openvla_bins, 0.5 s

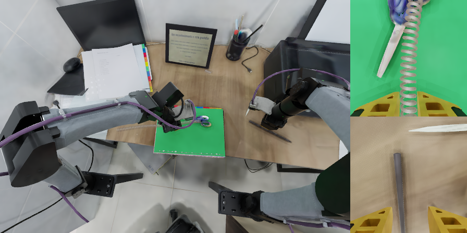R 373 15 583, 7 32 94, 54 -81 23, 30. L 14 29 611, 45 30 84, 22 88 -43, 12. Camera 628, -5 -34 -94

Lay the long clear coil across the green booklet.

129 129 128 128 129 129 83 145 170 117 130 136 150 0
